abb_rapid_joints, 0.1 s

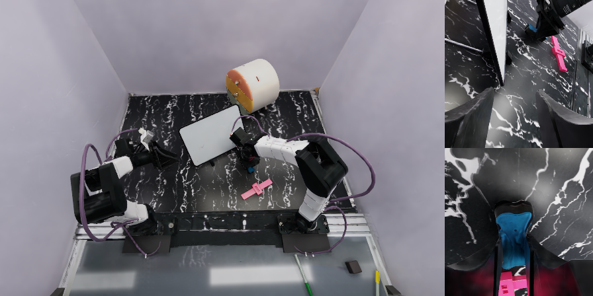R joints 41 103 62 -35 9 14, 263 -103 27, 28 3 -96, 43 -89 10, 19. L joints 20 84 32 -4 84 23, 261 222 123, 37 -92 -8, -76 -35 54, 48. Camera -124 16 851, 51 0 -86, -1 -100 0
T_ROB_R: MoveAbsJ [40.8,103.0,61.6,-35.1,8.7,13.5], vmax, fine, tool0;
T_ROB_R: g_MoveTo 19.2;
T_ROB_L: MoveAbsJ [19.7,84.4,31.6,-4.3,84.5,23.3], vmax, fine, tool0;
T_ROB_L: g_MoveTo 47.7;

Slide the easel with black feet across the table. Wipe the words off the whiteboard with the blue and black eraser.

T_ROB_R: MoveAbsJ [40.7,103.5,61.3,-36.0,7.9,13.2], vmax, fine, tool0;
T_ROB_R: g_MoveTo 7.8;
T_ROB_L: MoveAbsJ [19.7,84.3,31.6,-4.3,84.5,23.3], vmax, fine, tool0;
T_ROB_L: g_MoveTo 48.3;
